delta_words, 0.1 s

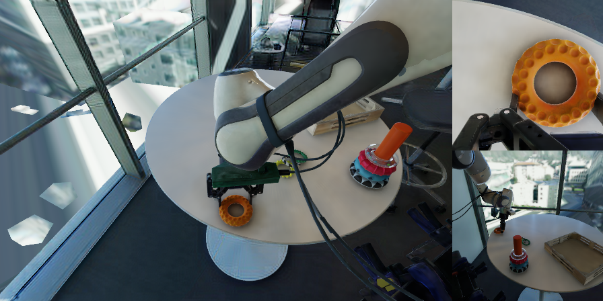R 25 527 305, 2 97 -26, -100 0 -9, 77. Camera 537, 0 72 69, 100 0 0

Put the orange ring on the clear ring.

R right 11 up 40 away 4 tipaway 0 close 40
